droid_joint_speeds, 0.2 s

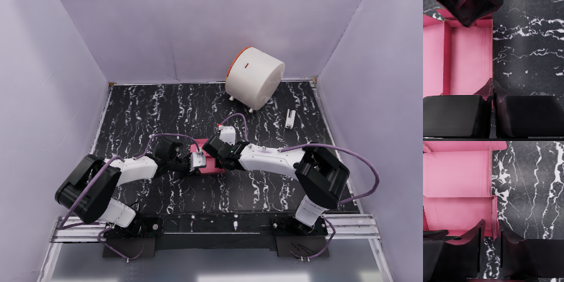R joints 55 99 60 -26 27 48, 255 -31 53, 59 5 -80, 5 -100 -3, 23. L joints -31 87 30 4 42 42, 210 71 28, 5 -81 -58, -100 -5 -3, 1. Camera -127 16 856, 51 0 -86, -1 -100 0

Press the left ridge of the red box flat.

[0.04, 0.10, 0.07, 0.00, 0.02, 0.05, 0.76, -0.02, 0.00, -0.01, 0.00, -0.01, -0.07, 1.00]
